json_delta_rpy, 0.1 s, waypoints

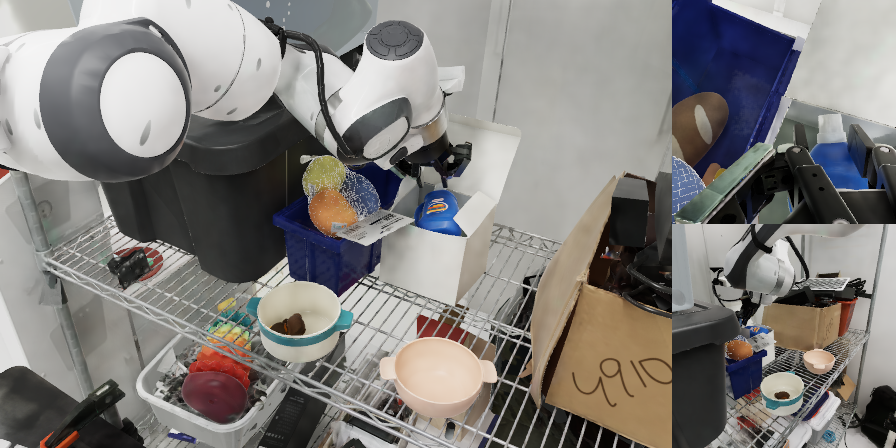R 905 -7 170, 56 7 -83, 34 -93 15, 36. Camera 84 -394 672, 68 48 -55, 58 -81 0

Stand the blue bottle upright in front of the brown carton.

{"arm": {"position": {"x": 7.4, "y": 13.9, "z": -1.0}, "rotation": {"roll": 0.9, "pitch": -0.5, "yaw": -1.5}, "grip": 0.40}}
